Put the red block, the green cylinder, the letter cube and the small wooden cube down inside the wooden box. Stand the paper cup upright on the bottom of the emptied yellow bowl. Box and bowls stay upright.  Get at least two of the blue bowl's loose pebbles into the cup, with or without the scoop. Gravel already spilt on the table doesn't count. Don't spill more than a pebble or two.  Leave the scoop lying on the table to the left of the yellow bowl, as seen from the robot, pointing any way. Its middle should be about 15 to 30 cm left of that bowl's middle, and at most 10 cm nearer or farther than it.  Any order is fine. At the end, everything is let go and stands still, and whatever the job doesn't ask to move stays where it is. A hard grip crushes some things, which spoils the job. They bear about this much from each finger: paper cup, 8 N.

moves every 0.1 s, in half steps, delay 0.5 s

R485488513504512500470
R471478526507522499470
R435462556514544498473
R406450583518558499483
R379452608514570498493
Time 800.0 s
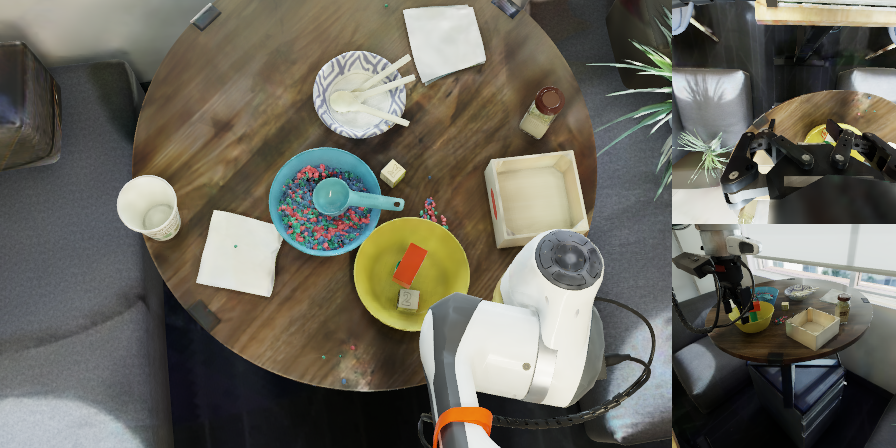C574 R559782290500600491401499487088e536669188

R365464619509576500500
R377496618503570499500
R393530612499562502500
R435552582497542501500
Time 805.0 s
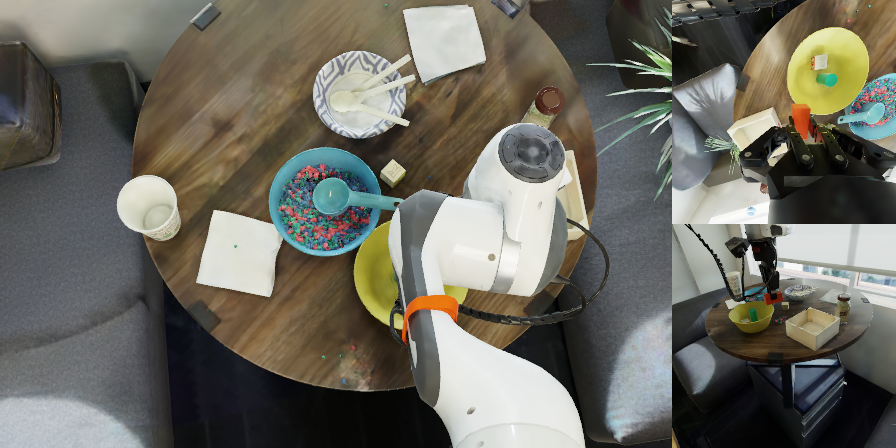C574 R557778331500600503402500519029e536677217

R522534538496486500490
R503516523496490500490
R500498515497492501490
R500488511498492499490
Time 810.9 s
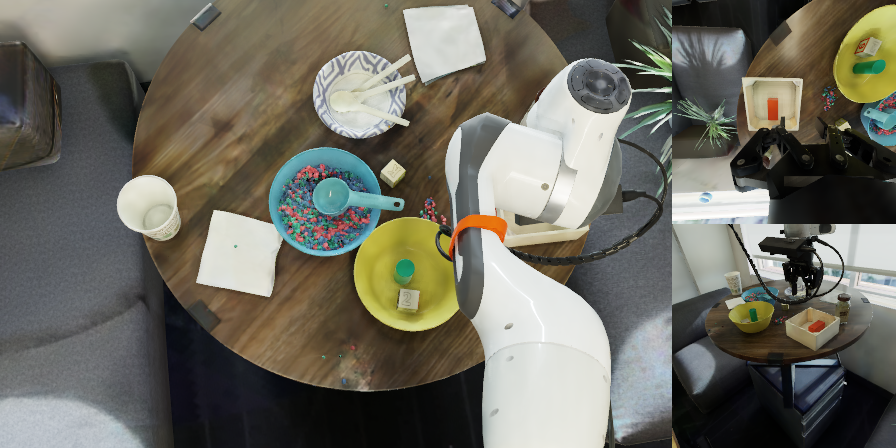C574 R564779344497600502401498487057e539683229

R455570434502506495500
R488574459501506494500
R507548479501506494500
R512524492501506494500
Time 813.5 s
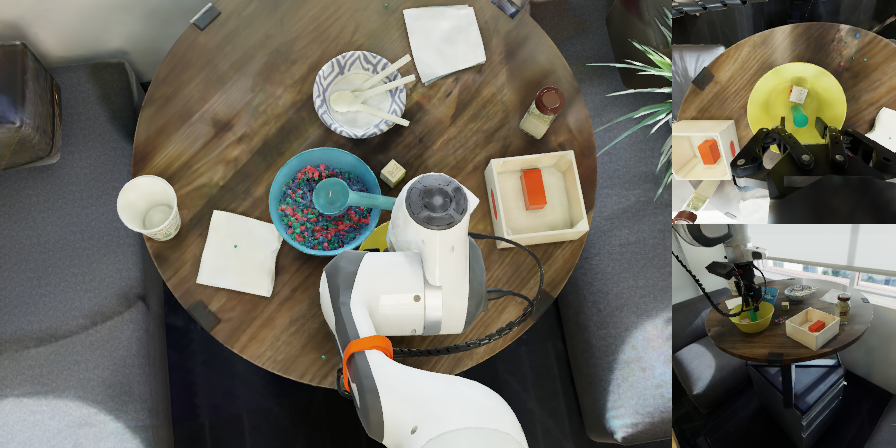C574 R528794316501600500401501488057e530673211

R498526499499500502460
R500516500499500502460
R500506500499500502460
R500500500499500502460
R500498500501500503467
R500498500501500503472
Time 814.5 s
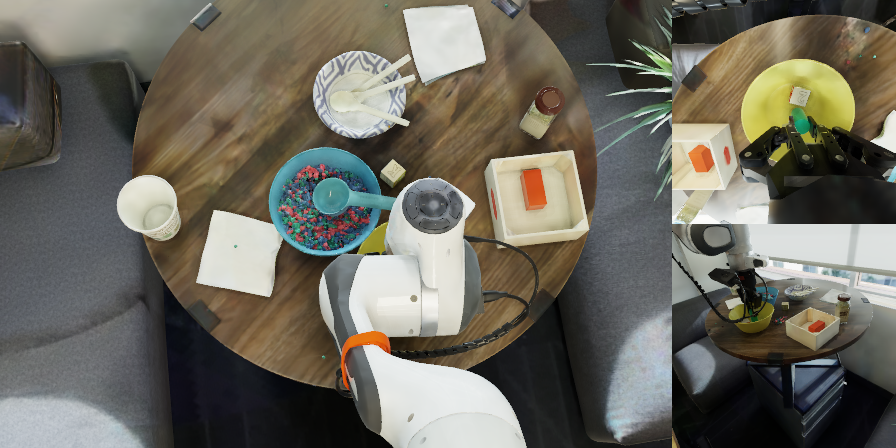C574 R528800316501600500401501488029e530674213

R521356496
R546342510
R596380530
R636426548
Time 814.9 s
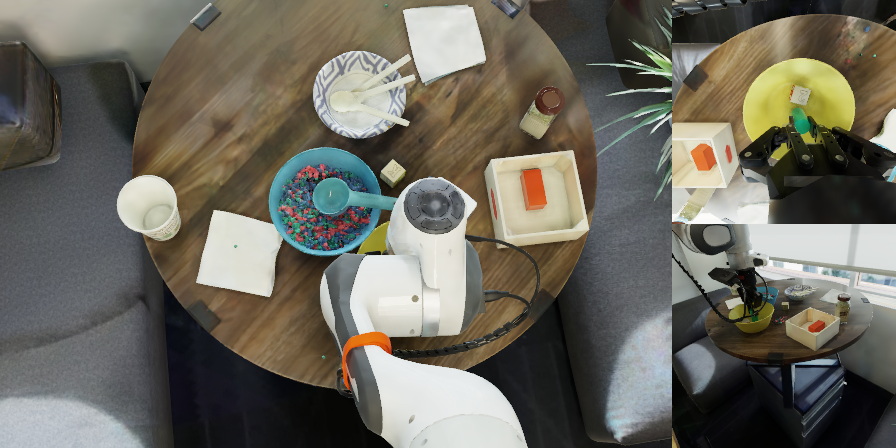C574 R528798317501600500401501489029e530674212

R666470561
R674498571493496501490
R673508580493496501490
R665510587494496504490
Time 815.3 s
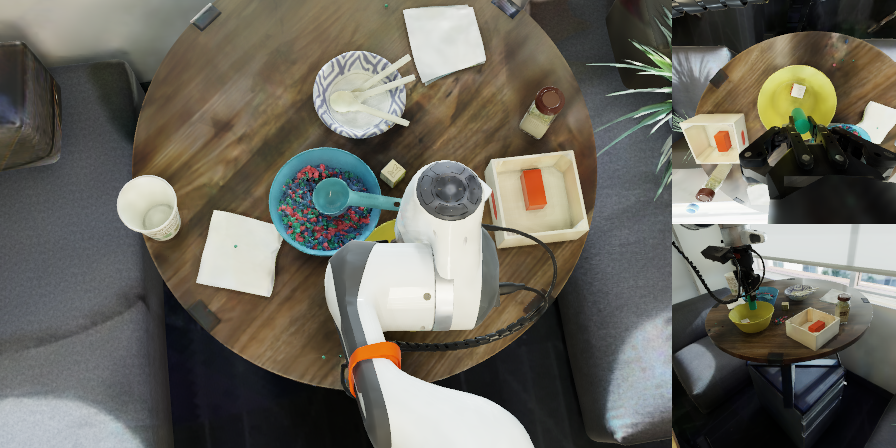C574 R532777318500600502401500490029e532672206

R644518584494496504490
R628524577494494504490
R583536559494494504490
R545544542494494504490
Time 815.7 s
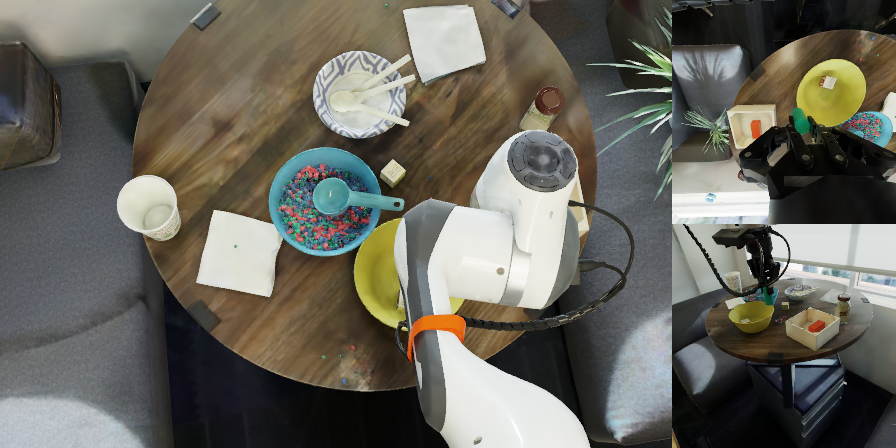C574 R555772324501600503400501491029e535673209

R512532527496494505490
R498516519497494503490
R495500515498496504490
R494492513
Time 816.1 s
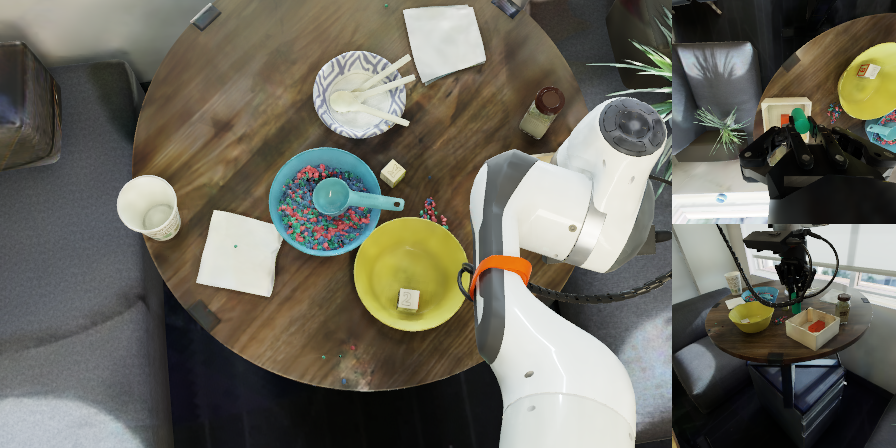C574 R580776334502600502400502491029e540679222

R495492511
R494496508
R493498506
R496500505
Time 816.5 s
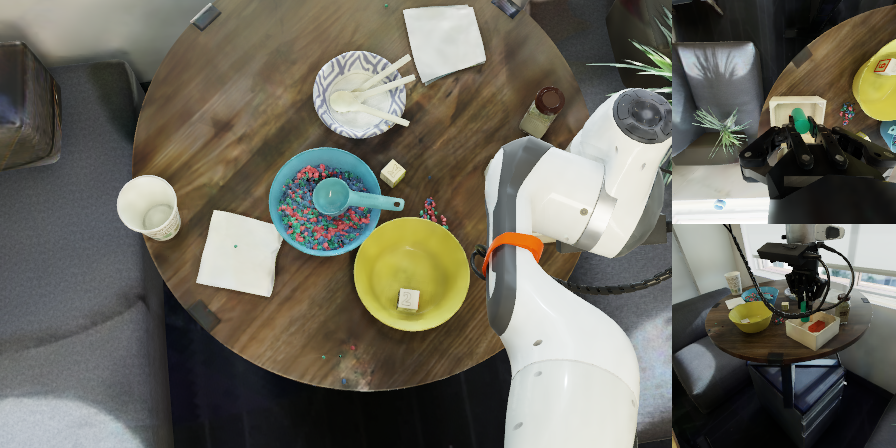C574 R582781336502600500400501491029e541682228

hold
hold
hold
hold
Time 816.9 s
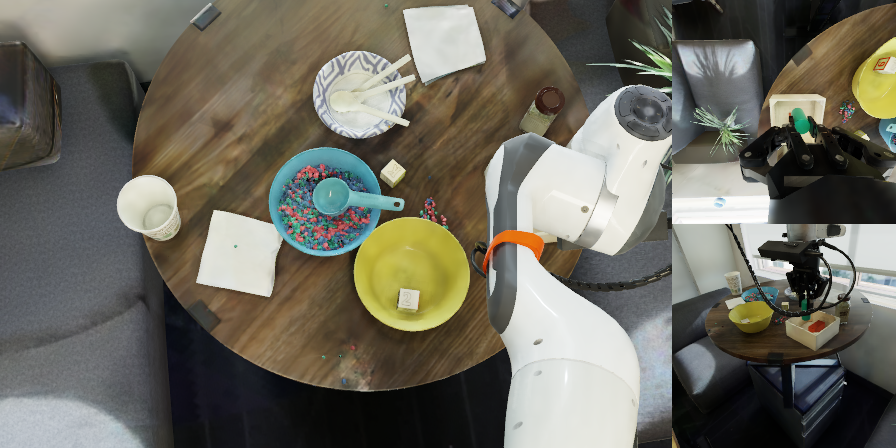C574 R582780337501600500401501490029e541683228

hold
hold
hold
hold
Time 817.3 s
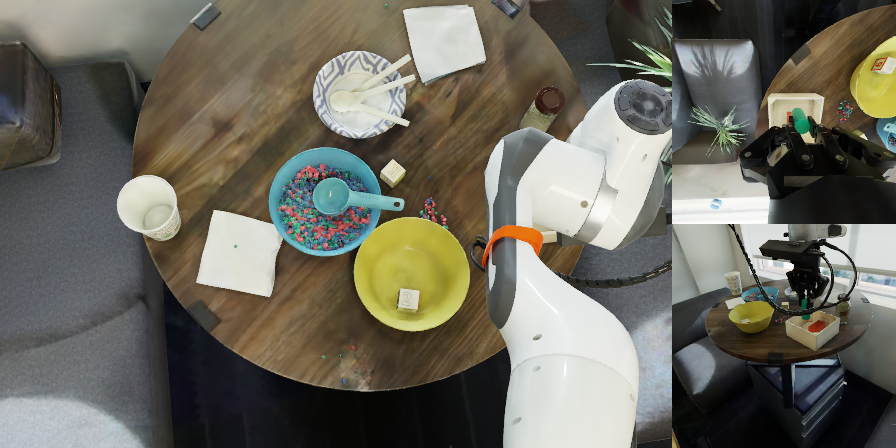C574 R581780338500600499401500489029e542683229

hold
hold
hold
R498512499
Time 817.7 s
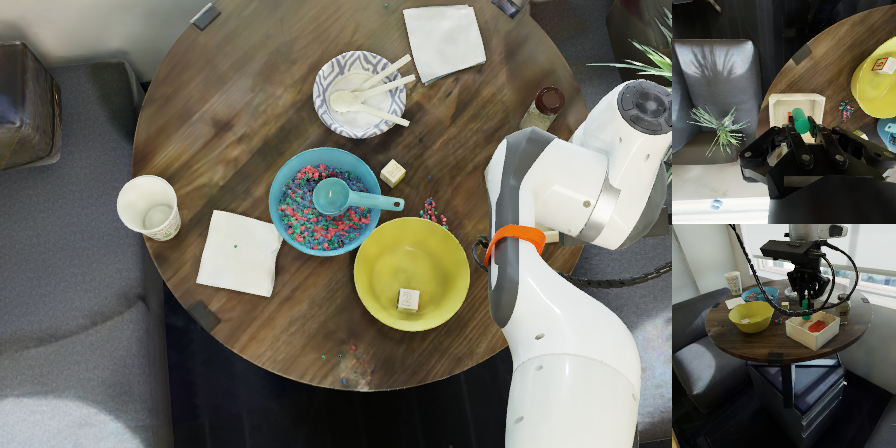C574 R582780338500600499401500489029e542683229

R498526499
R498526499
R498524499
R500518500
R500512500
R500508500
R500504500
R498522499
R498538499
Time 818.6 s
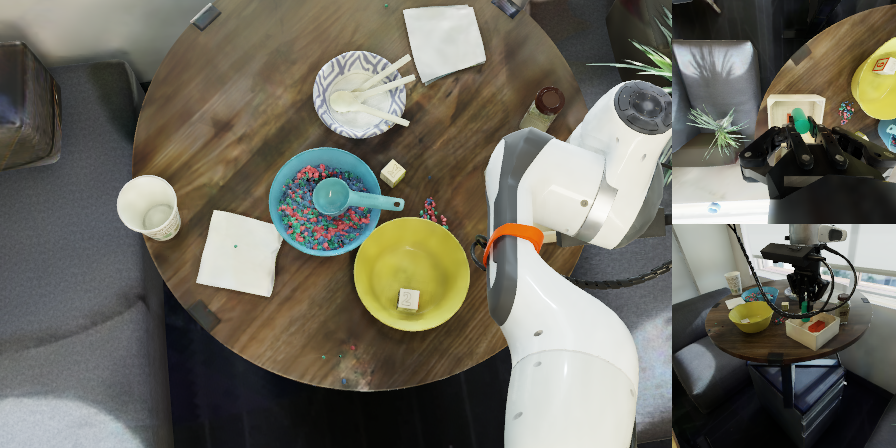C574 R581782338499600498401499489029e542684230

R499562497
R501582498
R500578500
R502568501
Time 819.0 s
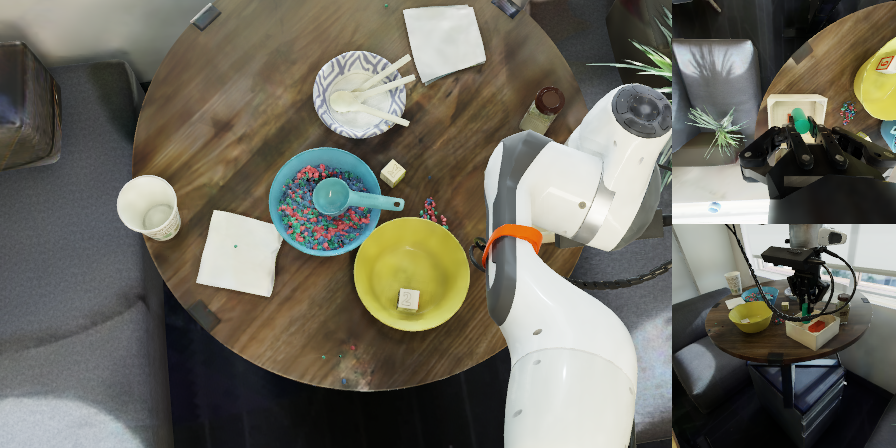C574 R582784338500600499401500489029e542684230

R501540503
R501516503
R501502503502498501514
R501496503502498501508
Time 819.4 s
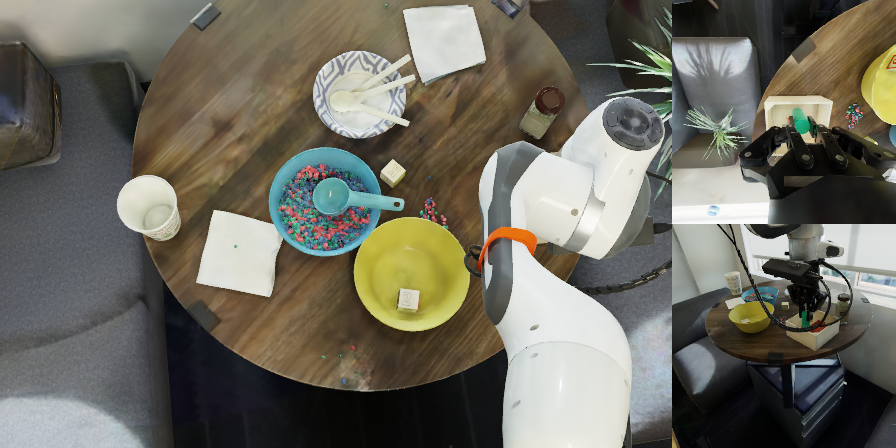C574 R581794337500600500401500490029e542686232

R502496501500498500508
hold
R498476495
R498456490
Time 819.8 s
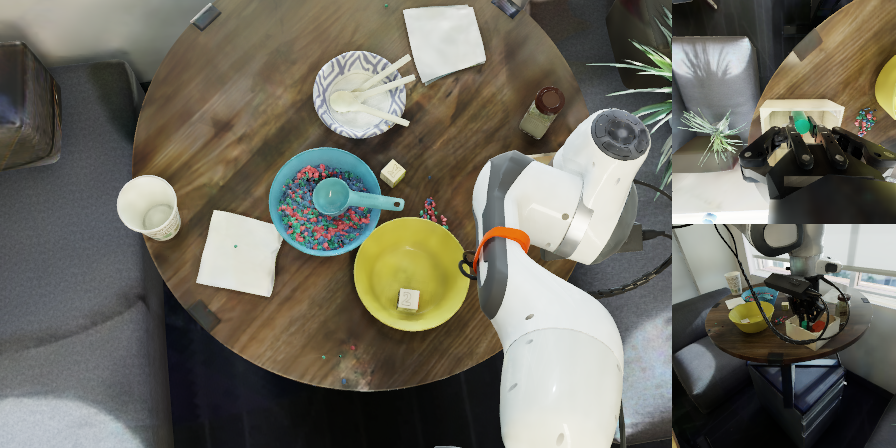C574 R581799338500600499401500490029e542687234

R497418488
R494388484
R458386461497504501511
R421396441496510498511
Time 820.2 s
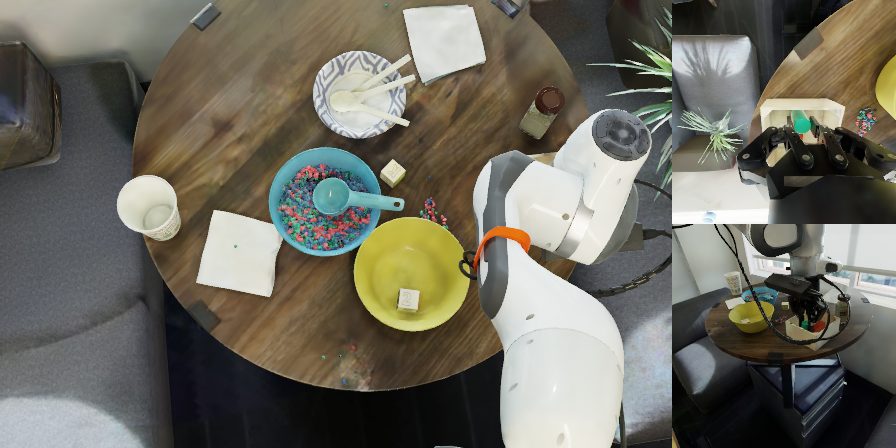C574 R581799338500600500401500489036e542687234

R380432416495518498509
R350464393495522498500
R337486381495524496500
R339496375495526496500
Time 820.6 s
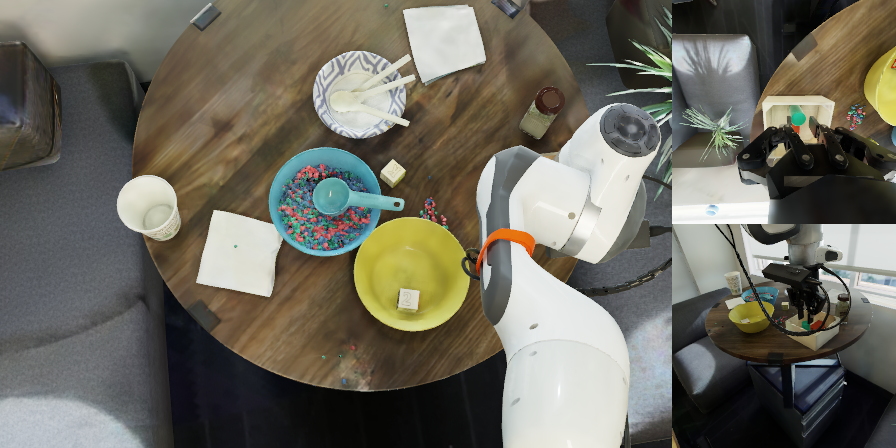C574 R580788337499600502401499489039e541683229

R347498377498528495500
R354498380500528496500
R378522395501524494500
R402546410502522495500
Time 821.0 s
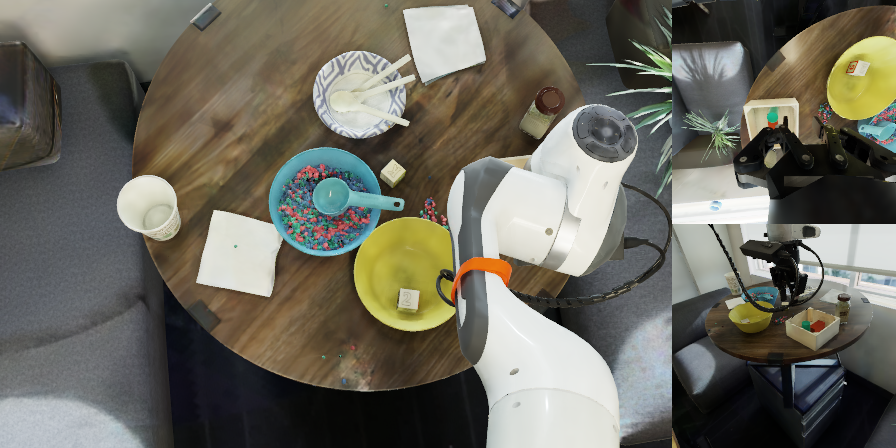C574 R561779328497600500400497496048e537676217

R445580436502516495500
R477606459501512494500
R499598478500508496500
R509582491500506496500
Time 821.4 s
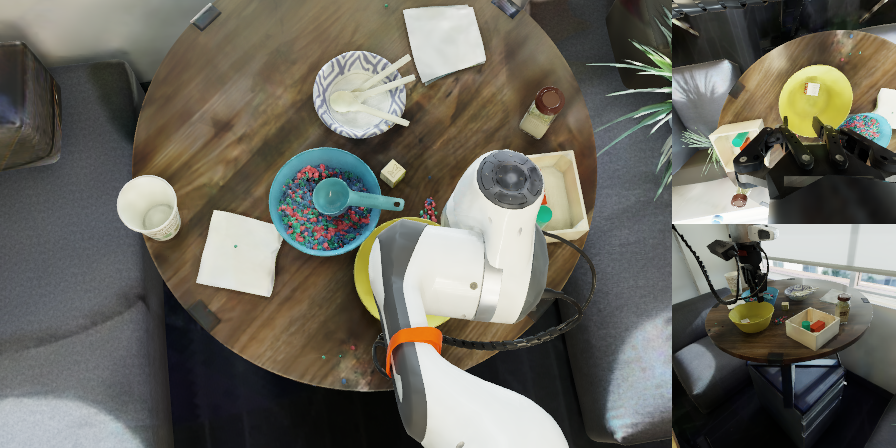C574 R539780315497600499400497506048e533671205

R507550499500504496500
R507526503500504496500
R506508505500504496500
R506500505500504496500
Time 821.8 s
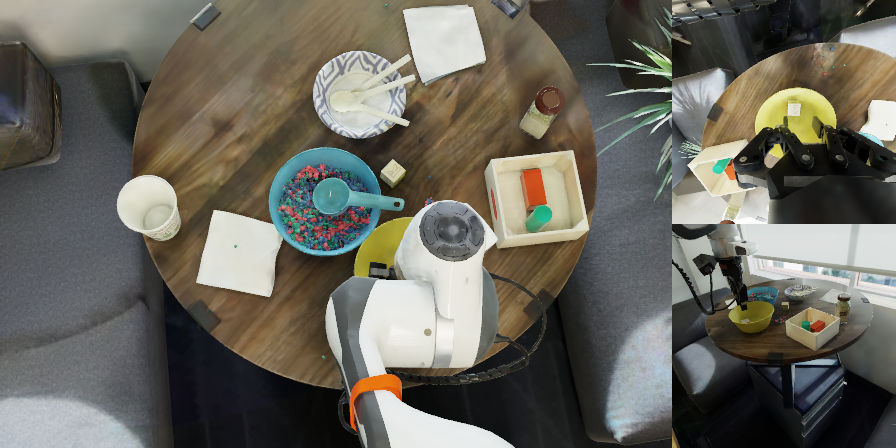C574 R528790306498600500401498512048e532670199

R507500503500504496500
R507500503500504496500
R505500504
R503500503
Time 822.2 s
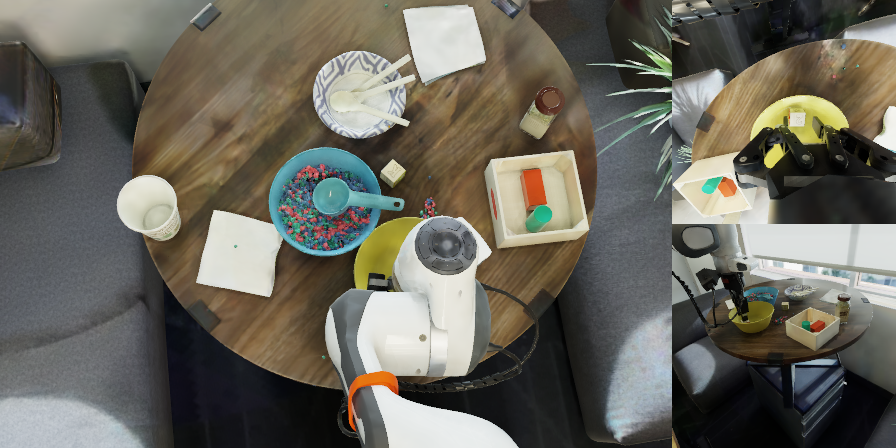C574 R529798305498600500401498512048e531671203

hold
hold
hold
hold
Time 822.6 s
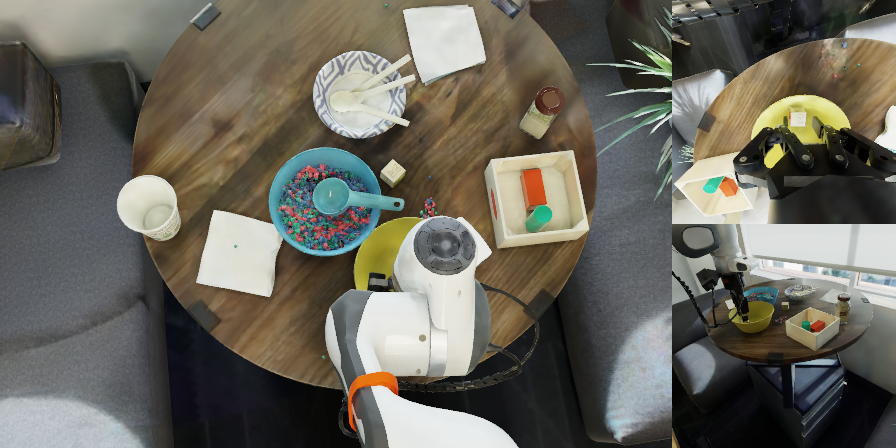C574 R529798305499600500401499513048e531671203

hold
R500512504
R498528504
R498526504
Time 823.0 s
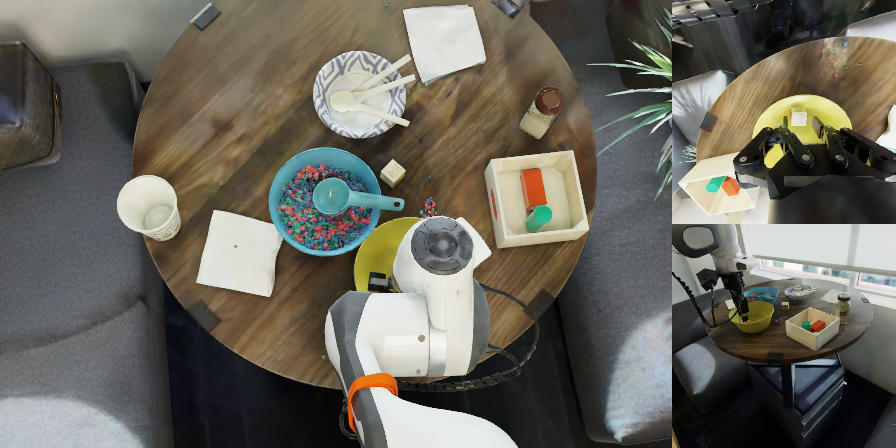C574 R529798305500600500401500514048e531671203

R499522502
R498512499
hold
hold
hold
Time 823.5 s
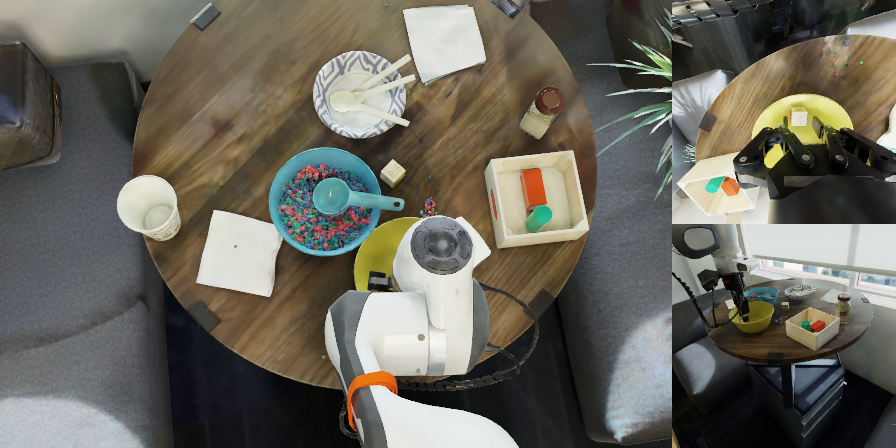C574 R529800306500600500401500514048e531671204

R500512500
R500524500
R498526499499500502460
R499524497499500502460
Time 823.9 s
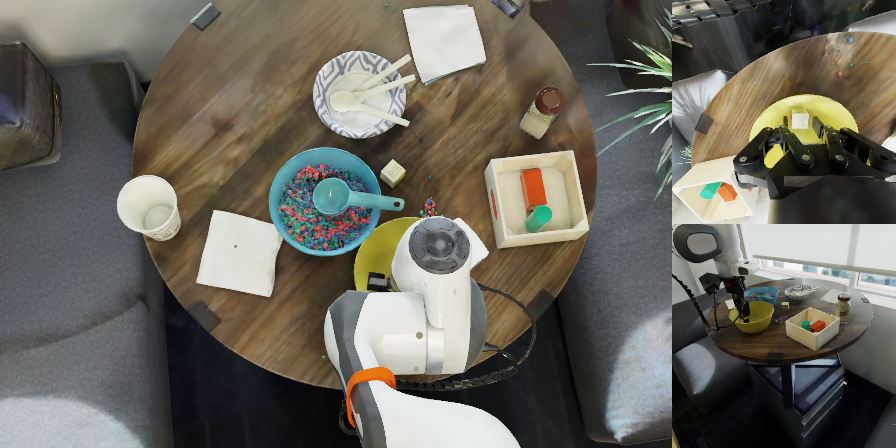C574 R529802306500600500401501514048e531672206

R500516496499500502460
R500508496499500502465
R500504496499500502472
R500504496499500502472
R500482491499500502472
R498458484
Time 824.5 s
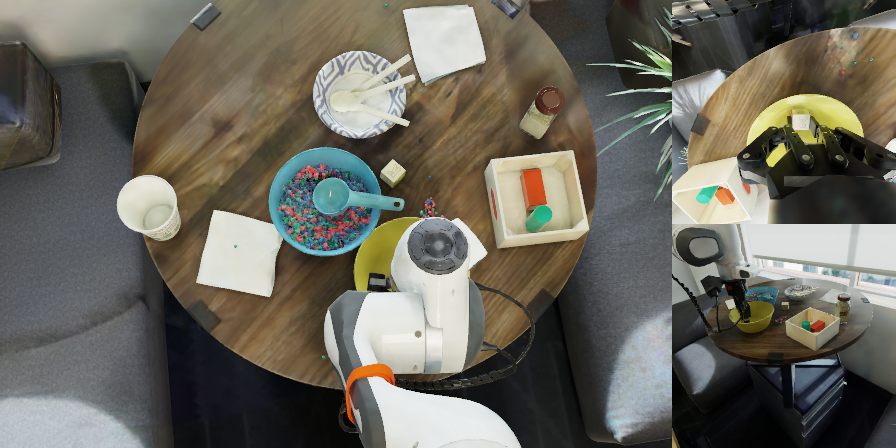C574 R529804306501600500401501514032e531672208

R498416484
R498374484
R522350501499512502490
R544344520500522500490
R587386550500552500490
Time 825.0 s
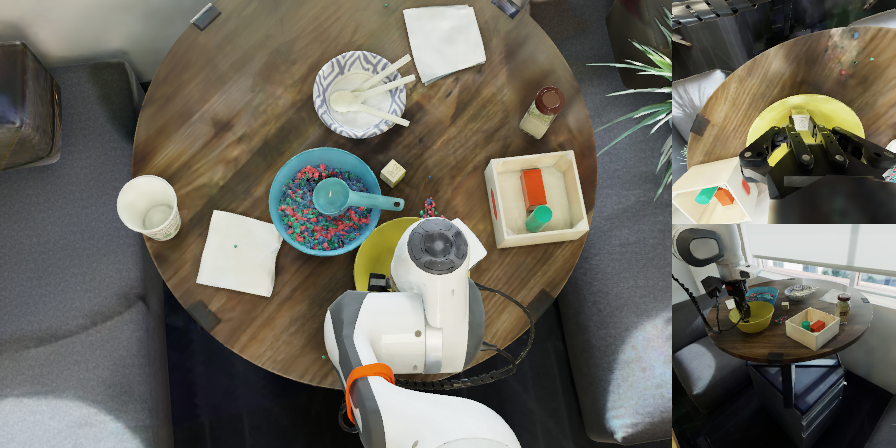C574 R529804306501600500401501514029e531672206

R620432574498574499490
R647474597496590500490
R659500611493596501490
R657510623492600503490
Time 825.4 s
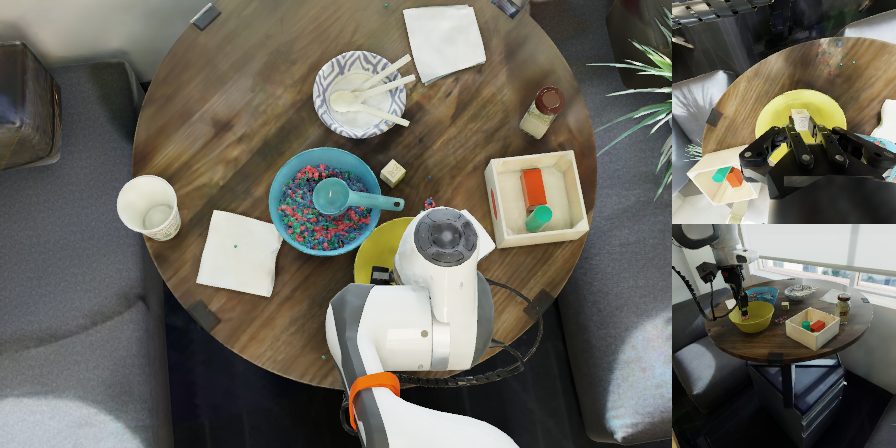C574 R531788307500600501402500518029e532671201

R654512630492600503490
R650508635492600503490
R649504637494600504490
R634512626494592504490
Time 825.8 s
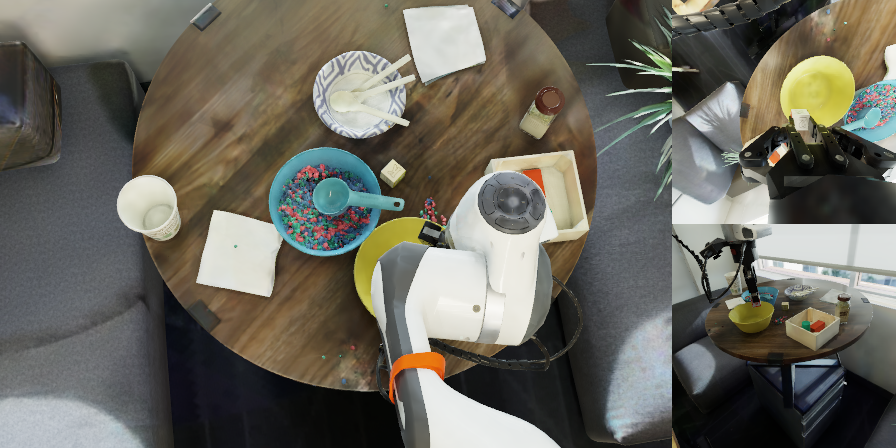C574 R547778316500600504413499549029e534671202

R618520614494582504490
R577536583494554504490
R543548556495532502490
R514536533497514503490
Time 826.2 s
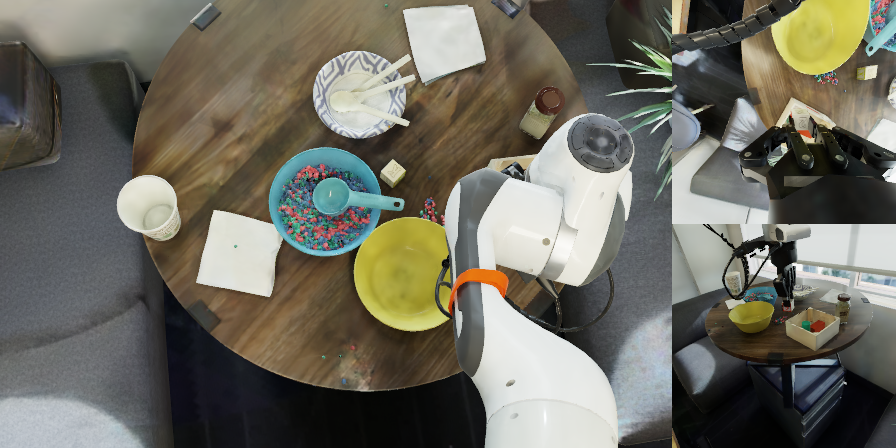C574 R575779335501600503454498589029e539680222

R501518518496508505490
R497498512498504504490
R497488507
R497488503
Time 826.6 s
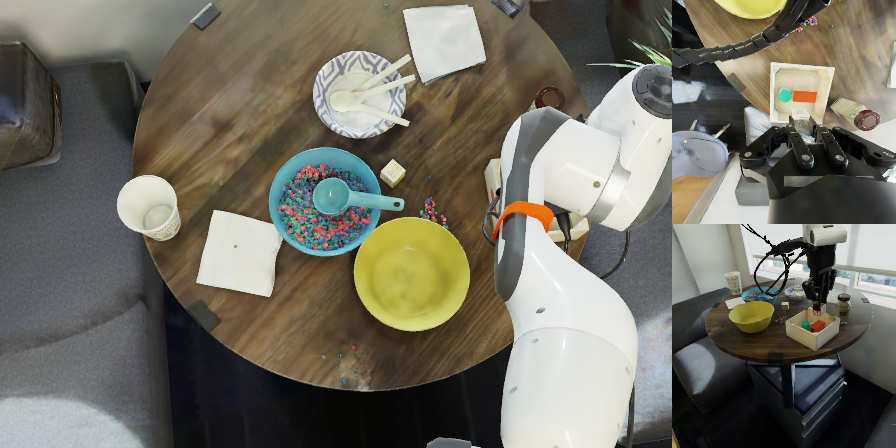C574 R590784348502600502485499599029e543690237

R496492500498504505490
R496496498498502505490
hold
hold
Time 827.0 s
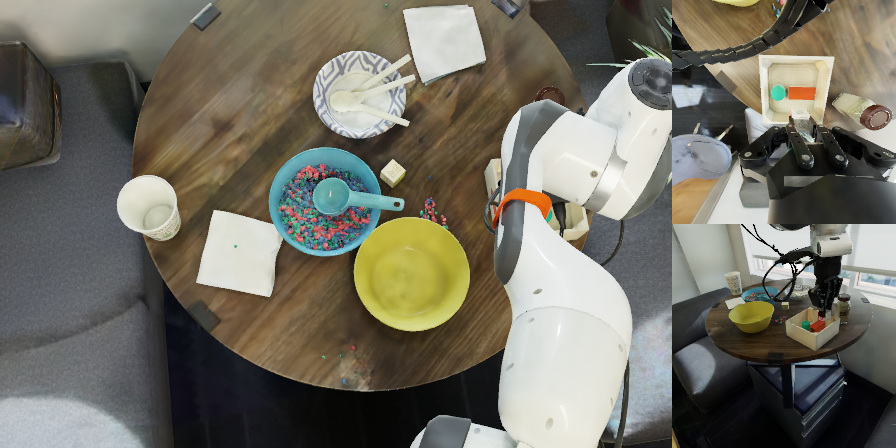C574 R591787350502600501487500599029e543693241

R498504504
R497504503
R497502503
hold
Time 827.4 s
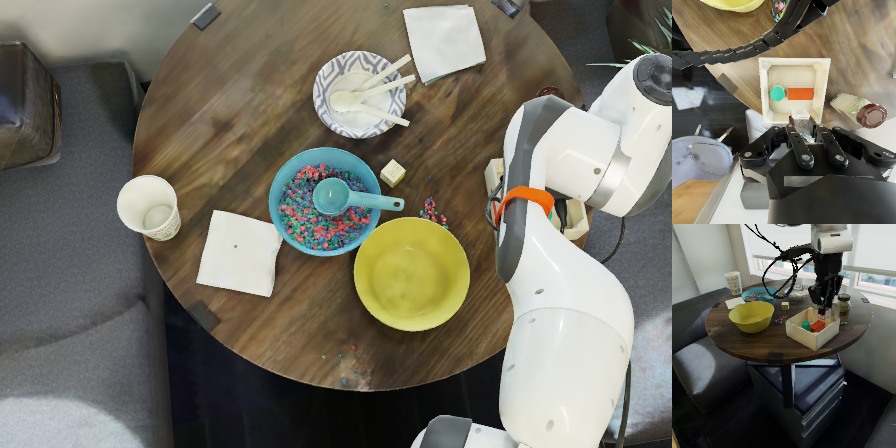C574 R590785349500600500489500599029e544694241

hold
hold
hold
hold
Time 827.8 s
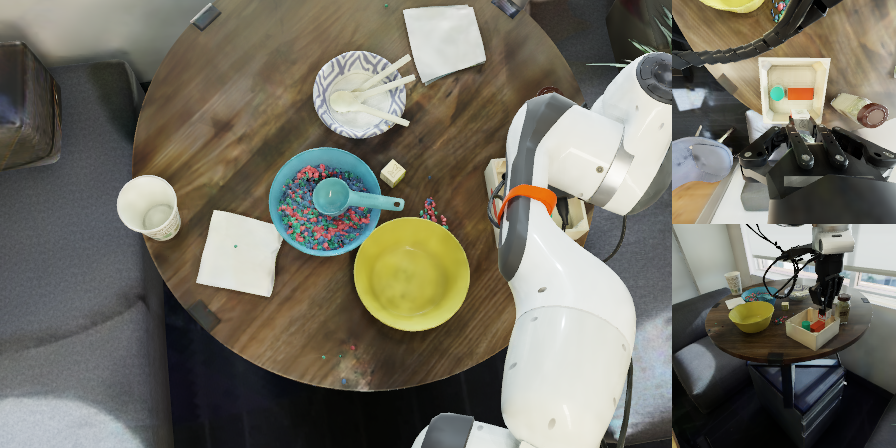C574 R590786350500600500489500599029e544694241

hold
R496512498
R492526499
R494526499
R496522500
R498514499
R500508500
R499504502
R499504502
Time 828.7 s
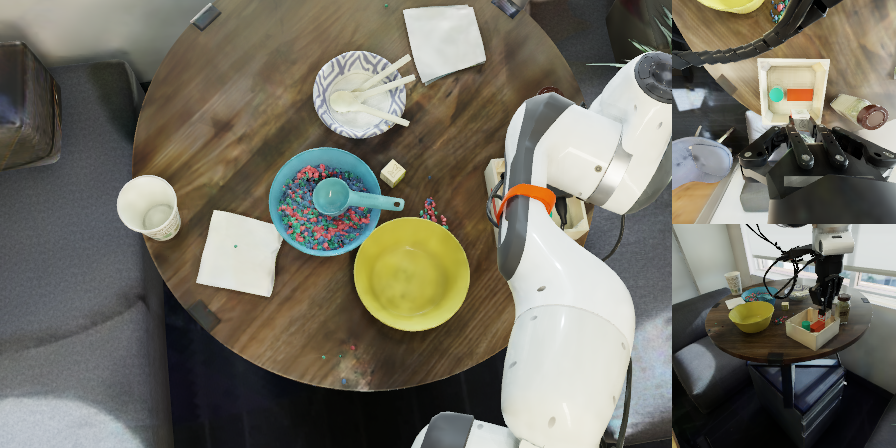C574 R590787350499600499488501599029e544694242

R500522500
R500542500
R499568497
R499586497
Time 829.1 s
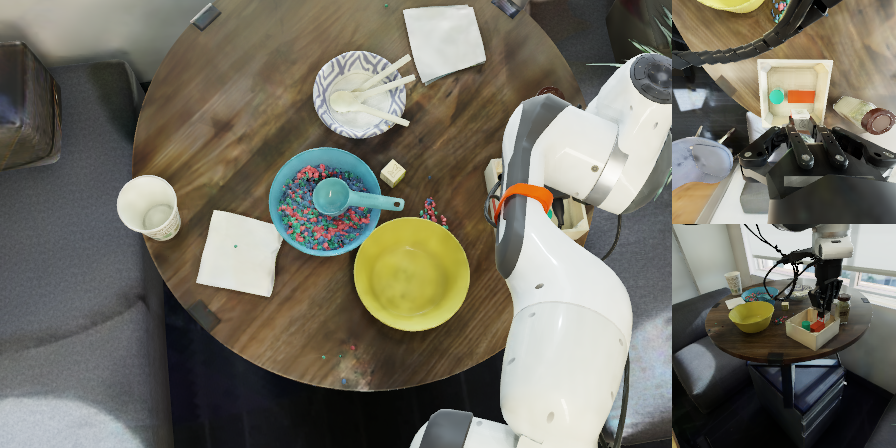C574 R589789350499600498488502599029e544695242

R499582497
R499568497
R499540497
R498516499
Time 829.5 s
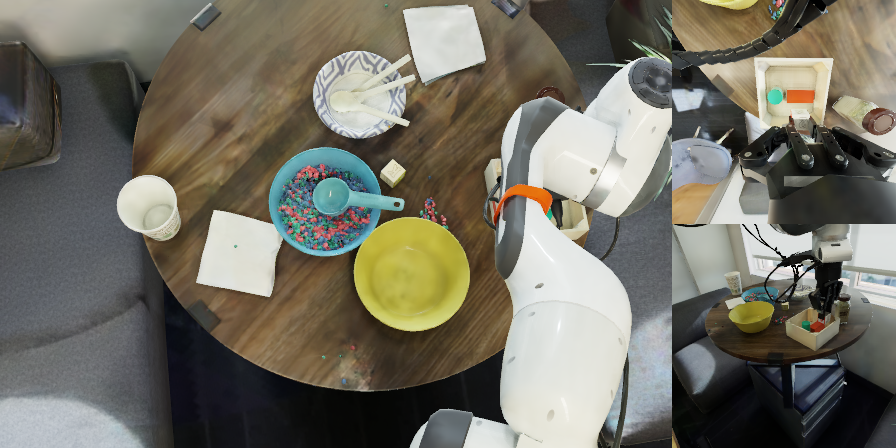C574 R590792350499600500489500599029e544696243

R498502499503498499514
R498498499503498499508
R499498497500498500508
R498500495
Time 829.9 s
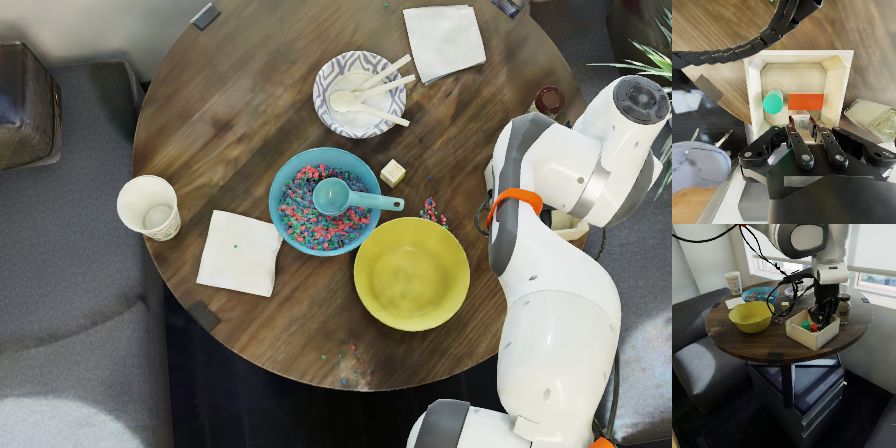C574 R589804350500600499489501599029e544699245

R496476489
R494452484
R494408484
R493372481
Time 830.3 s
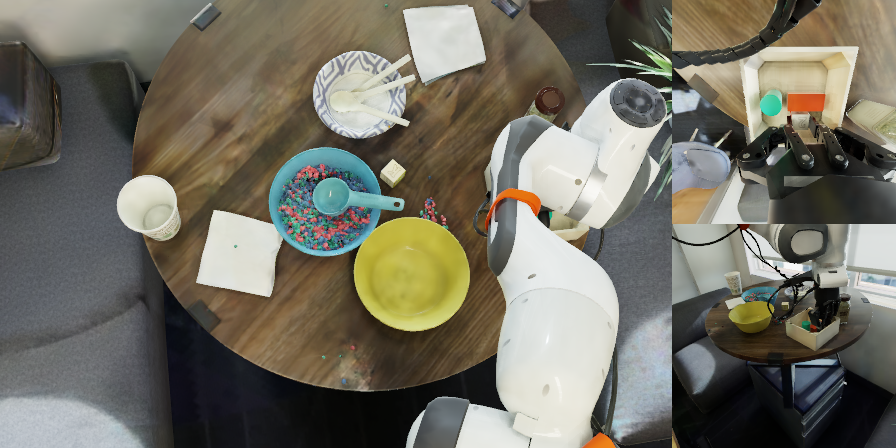C574 R590804350500600500489500599036e545699246

R451360487498486499516
R415362495496472498516
R364404505495456496514
R330446512494446495500
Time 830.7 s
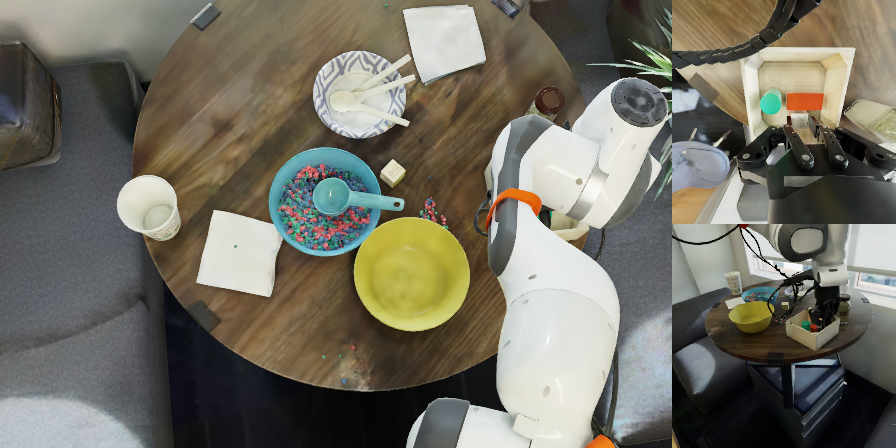C574 R590802351500600501489499599036e544698245

R314480515494440495500
R313500512494438493500
R319504509494438493500
R325500509496438494500
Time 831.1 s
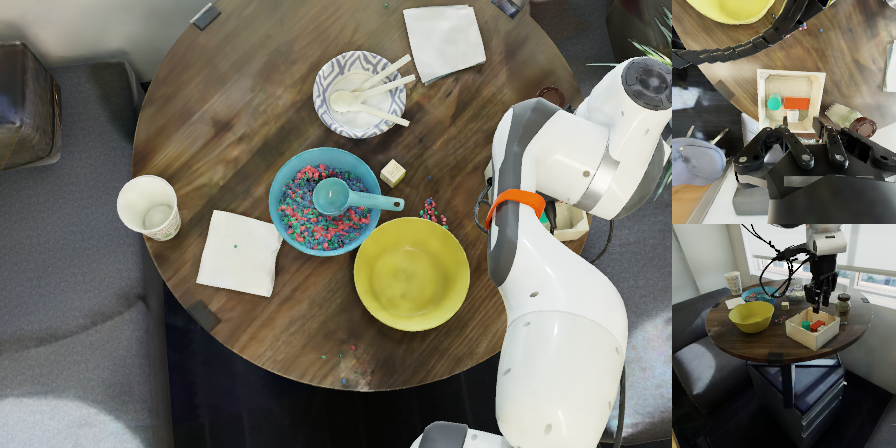C574 R579782351498600503479497598052e541691239

R352520508496444494500
R378544509498450495500
R432584509499468493500
R475618511499482493500
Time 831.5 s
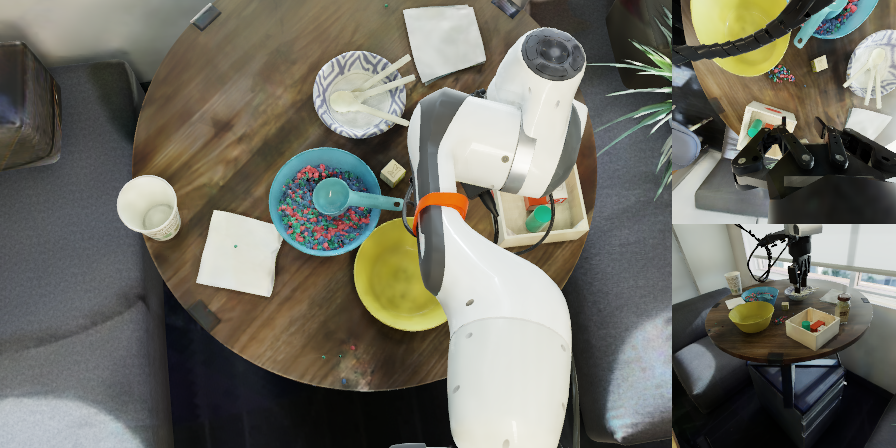C574 R548779356498600501450498586053e533689238

R507618508499492493500
R519604506499496493500
R517562506501498494500
R515526505
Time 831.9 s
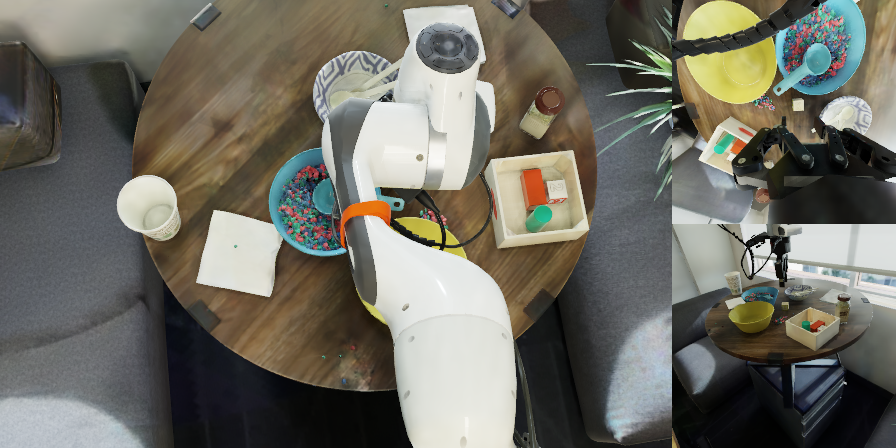C574 R523783357497600500429497570053e528691239

R515502505
R514494504
R514494504
R514494502
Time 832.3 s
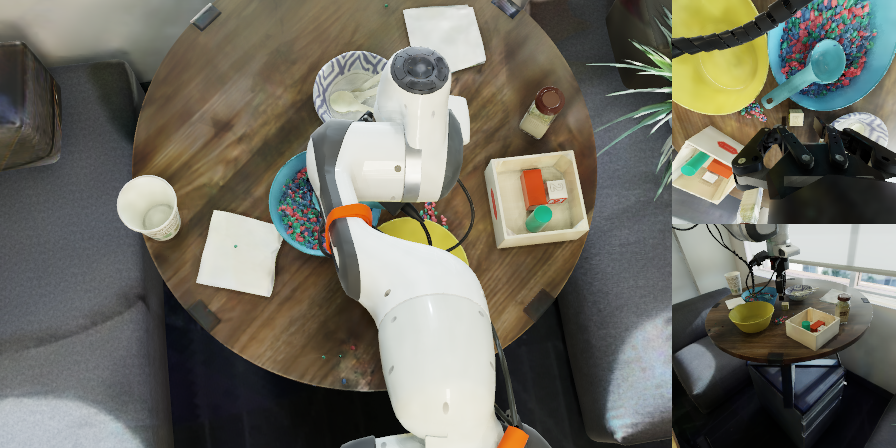C574 R522800357498600499427499568053e526694243

R513494501
R510494502
R506496501
hold
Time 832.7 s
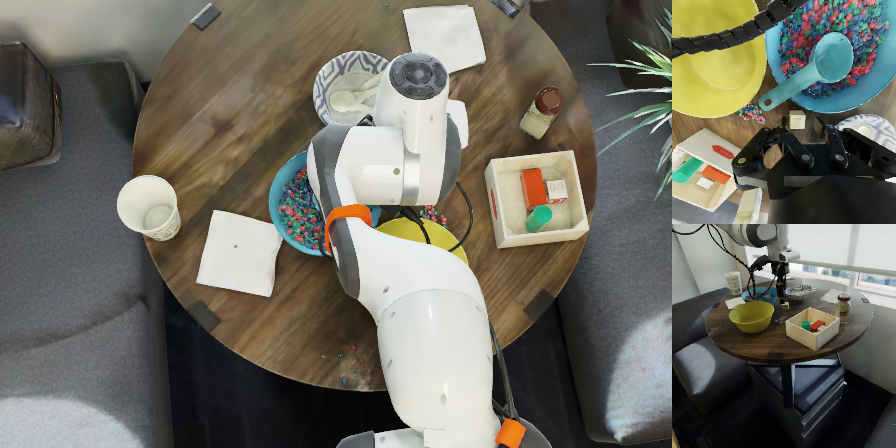C574 R523801357498600500427499568053e526695243

hold
hold
hold
R497514503
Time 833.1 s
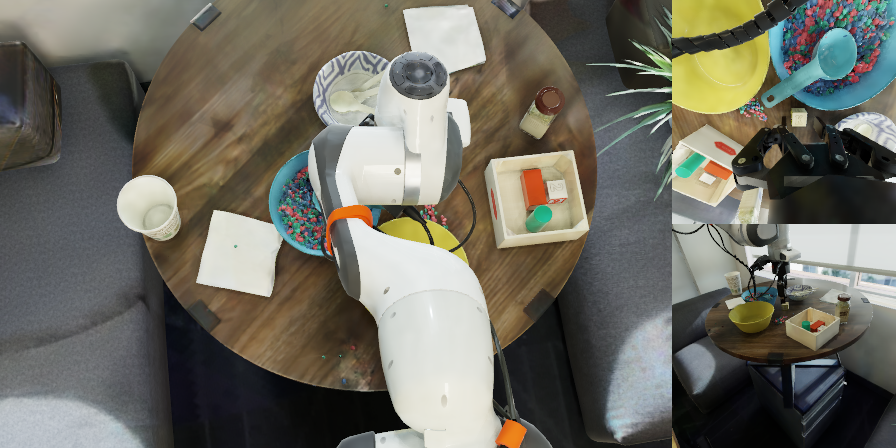C574 R524800357500600500427500568053e526695243

R496528505
R496528505
R498526505
R497520507
R497514507
R496512509
R496510509
R497524507
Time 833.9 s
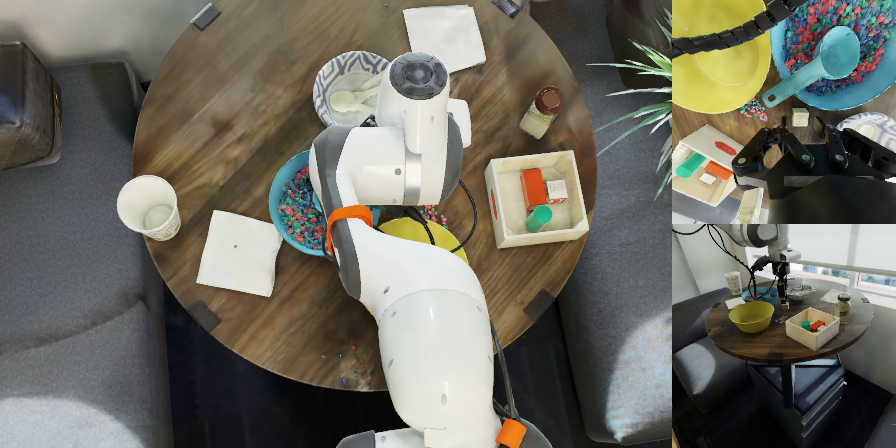C574 R524802357500600500426500568053e526695244

R495534506
R496530505500500500460
R497522503499500502460
R495510502499500502460
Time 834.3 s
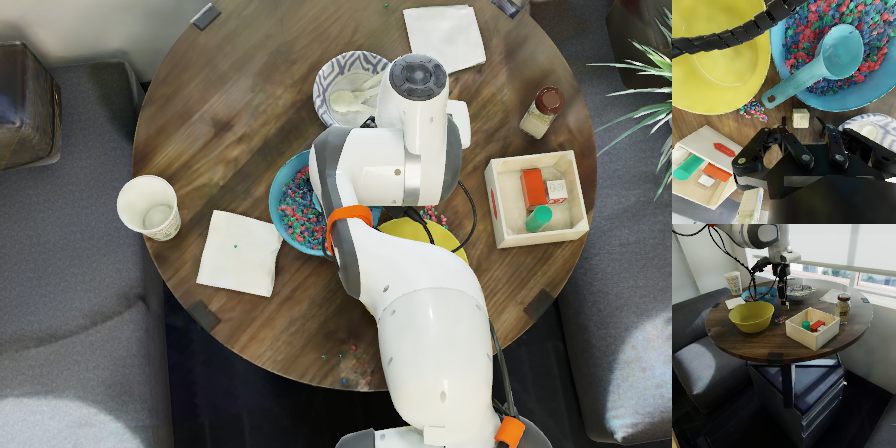C574 R524802357500600500426500568053e526696244

R495500502499500502460
R497496503499500502470
R497496503499500502472
R496476498499500502472
